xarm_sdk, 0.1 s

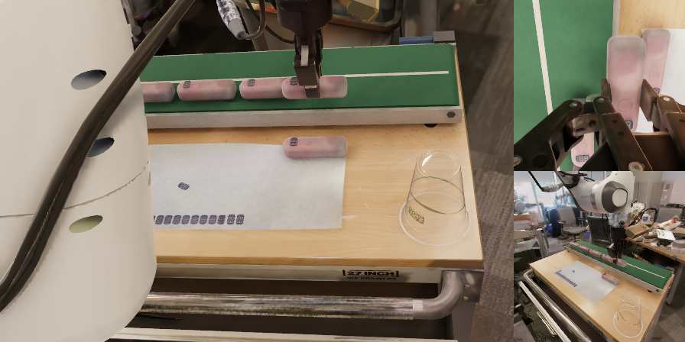R 608 -69 96, 0 1 -100, -100 -1 0, 30. Camera -120 -195 697, 66 22 -72, 15 -98 -16
arm.set_servo_cartesian([608.1, -69.2, 95.8, -179.8, 0.3, -89.2])
arm.set_gripper_position(293)

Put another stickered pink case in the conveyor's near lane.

arm.set_servo_cartesian([627.8, -81.7, 94.6, -180.0, 0.0, -89.1])
arm.set_gripper_position(1)
